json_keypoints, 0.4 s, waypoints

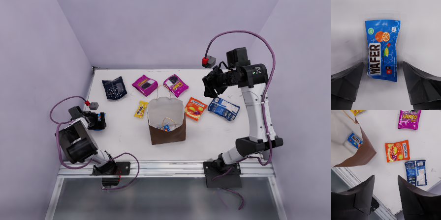R 285 -191 359, 42 49 -76, 75 -66 -1, 49. L 267 432 20, 58 -6 -82, -5 -100 4, 84. Camera -163 14 969, 49 -1 -87, -1 -100 1
{"right": {"points": [235.1, -249.5, 450.3, 259.3, -168.1, 358.8, 311.3, -213.5, 358.2]}, "left": {"points": [198.4, 439.3, 118.3, 264.8, 380.0, 22.6, 270.1, 483.4, 18.3]}}

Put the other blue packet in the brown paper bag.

{"right": {"points": [234.9, -249.5, 450.3, 259.3, -168.0, 358.9, 311.2, -213.3, 358.4]}, "left": {"points": [200.4, 437.2, 118.2, 267.4, 388.3, 20.6, 270.9, 477.8, 19.2]}}
